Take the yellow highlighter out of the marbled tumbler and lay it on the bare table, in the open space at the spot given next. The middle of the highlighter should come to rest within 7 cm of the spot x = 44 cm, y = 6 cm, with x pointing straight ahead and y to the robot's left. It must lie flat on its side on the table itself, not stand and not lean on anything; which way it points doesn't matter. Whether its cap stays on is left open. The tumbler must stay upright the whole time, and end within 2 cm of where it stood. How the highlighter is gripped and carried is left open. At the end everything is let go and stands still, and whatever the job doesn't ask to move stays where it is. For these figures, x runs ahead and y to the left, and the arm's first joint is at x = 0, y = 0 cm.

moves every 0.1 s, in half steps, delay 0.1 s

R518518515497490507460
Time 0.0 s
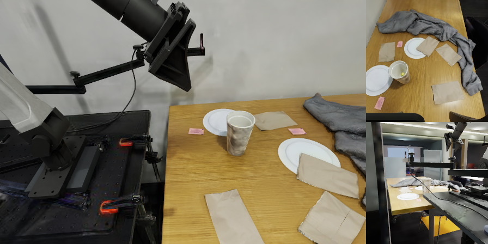C539 R501549342574567506506501400073

R535538531494480511460
R535538527494482511469
R541556536492478518490
R541560540490474521509
R546558543490472521500
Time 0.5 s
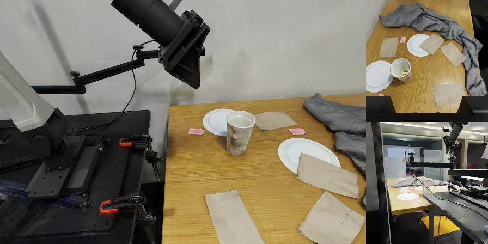C539 R506553346570571509514498401029

R547568545491468523500
R544572544491468523500
R540568542490468521500
R538572545489468523500
R536574545489466525500
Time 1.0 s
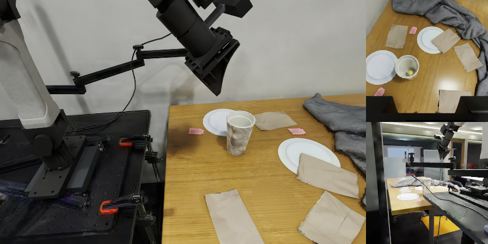C539 R517563354560579516532495405028

R534572542489468525500
R529580541489468527500
R525586540488468529500
R523584538488468529500
R521588538488468531500
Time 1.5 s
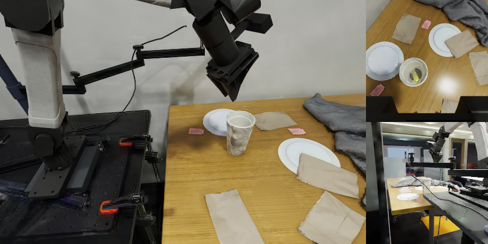C539 R529574362548585521549494413028

R514588536486468532500
R511584532488468531500
R494570522489476527500
R487564517491480526500
R486558513491482524500
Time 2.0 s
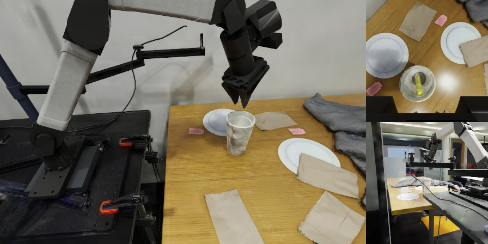C539 R536584369536590523564495423028

R493558514493482522500
R490560512493484522500
R482560510493486524500
R481554508494488522500
R481550508494490522500
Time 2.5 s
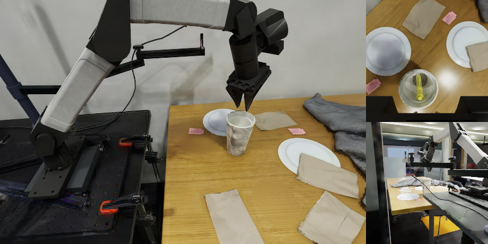C539 R540589372529593523570496429028

R481550508496490519500
R484550510496490519500
R479550507496490519500
R479546505496492517500
R476542503496494517500
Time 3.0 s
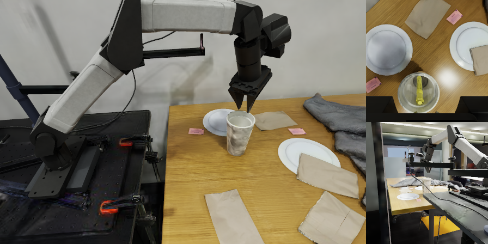C539 R541591373526594523573497432028

R476536501497496515500
R480536502497496515500
R478538503497498515500
R478536503497498515500
R480534502499498513500
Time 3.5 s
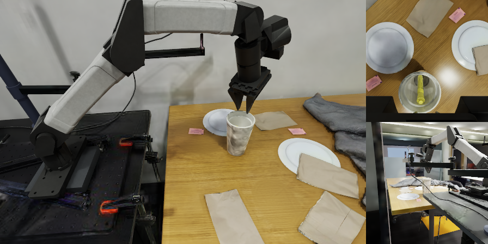C539 R540593373523595523574498432028

R486524501498498509500
R492510500
R496506499
R498504498
R498504498
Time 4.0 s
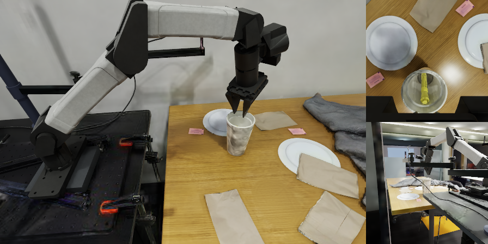C539 R538596373519596522574501433028

R498504498
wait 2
R504498499
R504496499
R504496499
R504496499
R512512510
R520526516
R523542522500498498500
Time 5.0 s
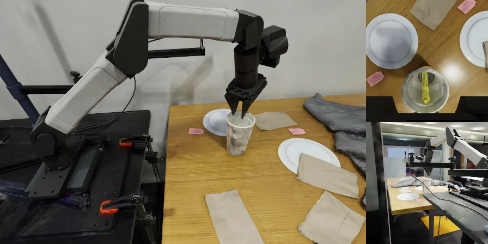C539 R538597373518596522574501433028

R521548520
R515542513498498498500
R515534505
R516518501
R512518497495500497500
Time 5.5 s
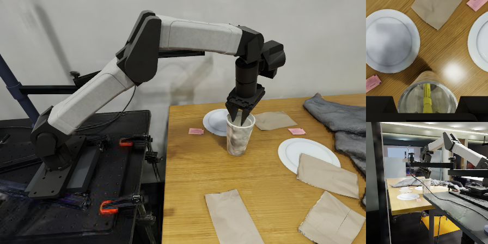C539 R539606376515596522576503435028

R507522494494500501500
R505522495494500501500
R501520494493500504500
R498514492492500502500
R500510492492500502500
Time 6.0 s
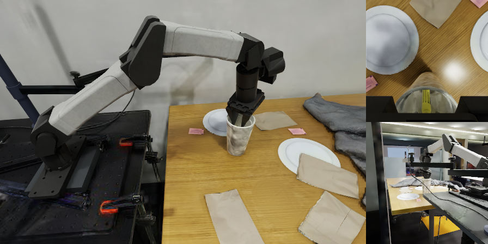C539 R539611376514597521576503435028

R498510490492502502500
R495514489491502504500
R498512490493502504500
R498508492494502501500
R501502494
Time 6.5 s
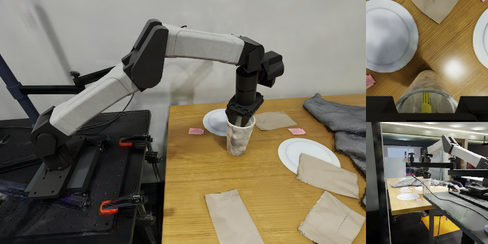C539 R539613376512598518576503435028

R500500492
R500500492
R500500492
R500500492
R501500494
R501498496
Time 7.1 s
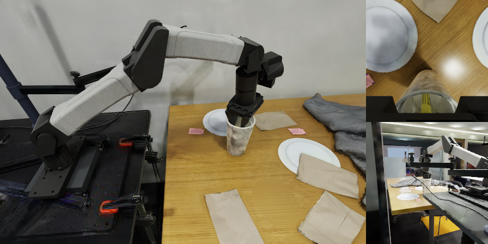C539 R539613375512598517576502435028

hold
hold
hold
R497498497
R495498495
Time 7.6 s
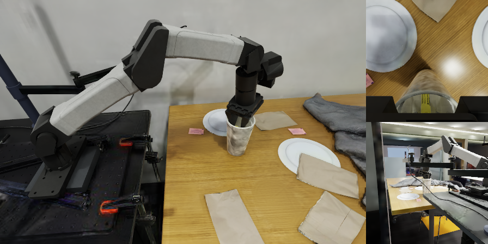C539 R539613375512598516576501435028

R495498495
R498492500
R505482505
R508478507503498495500
R508478507503498495500
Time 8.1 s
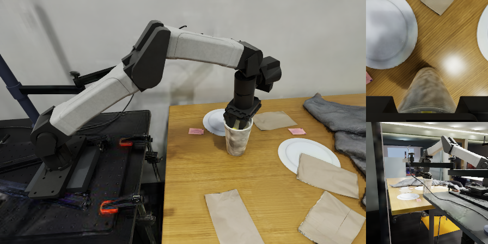C539 R537616374510598514576502435028

R507480505503498495500
R507480505
R507480505
R507482505
R505486503
R503492503
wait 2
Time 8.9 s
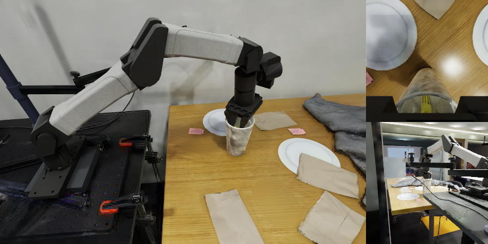C539 R538613374512598515576501435028

hold
R500500500500500500495
R500500500500500500495
R500502498500500500490
R500502498500500500490
R498502500500500500495
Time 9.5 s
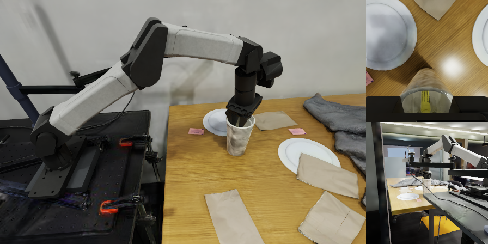C539 R538613374512598515576501435016

R498502500500500500493
R498502500500500500495
R500502498500500500495
R500488500500500500505
R500474500
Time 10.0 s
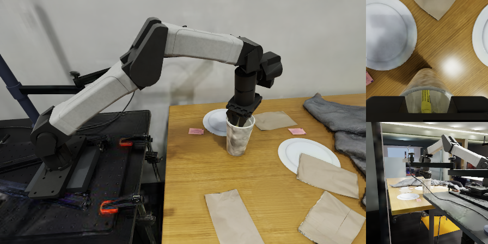C539 R538613374512598515576501435015

R498448502500500498500
R498426502499500496500
R492400500500500492500
R489380496502502489500
R482370492503502487500
